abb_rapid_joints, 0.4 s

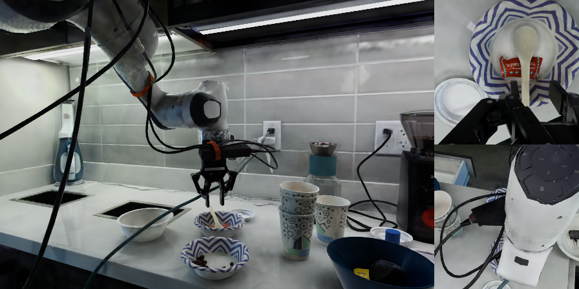R joints 13 29 9 -97 -7 126 -50, 632 235 83, 1 0 -100, -97 24 -1, 41. Camera 261 -408 323, 51 86 -9, 86 -51 -1
MoveAbsJ [12.8,28.8,8.9,-97.2,-7.2,126.4,-49.9], vmax, fine, tool0;
g_MoveTo 40.8;

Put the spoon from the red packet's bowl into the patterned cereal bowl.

MoveAbsJ [13.4,31.3,9.0,-94.2,-7.2,125.0,-49.5], vmax, fine, tool0;
g_MoveTo 40.3;
